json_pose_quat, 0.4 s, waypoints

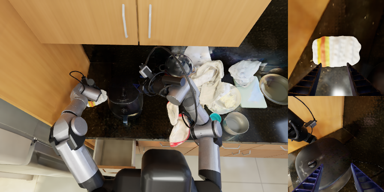R 534 89 345, 49 72 -49, 83 -56 0, 60. L 553 401 99, 40 22 -89, 46 -89 -1, 55. Camera 57 36 1122, 44 2 -90, 3 -100 -1
{"right": {"position": [0.534, 0.089, 0.345], "rotation": [0.236, -0.764, -0.403, -0.445], "gripper": 0.060}, "left": {"position": [0.553, 0.401, 0.099], "rotation": [0.059, -0.944, -0.230, -0.228], "gripper": 0.055}}

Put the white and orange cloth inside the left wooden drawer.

{"right": {"rotation": [0.236, -0.764, -0.403, -0.446]}, "left": {"position": [0.559, 0.401, 0.101], "rotation": [0.059, -0.941, -0.237, -0.233]}}
